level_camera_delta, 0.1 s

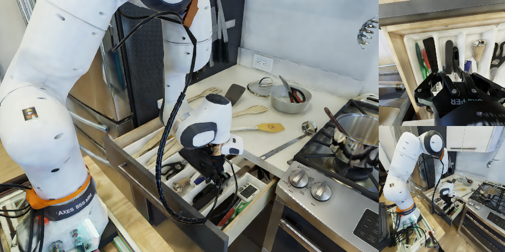R 69 702 631, 0 100 -1, -60 0 80, 37. Camera 627, -1 58 81, 100 2 0

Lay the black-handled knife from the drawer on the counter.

R507530504501500499501
